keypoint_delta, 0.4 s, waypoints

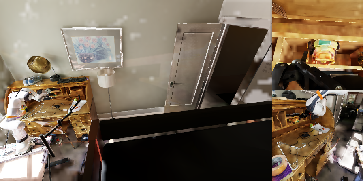R -1454 1231 1796, -12 67 73, -98 3 -19, 84. Camera 1466, 0 53 85, 100 0 0

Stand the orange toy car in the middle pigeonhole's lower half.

done
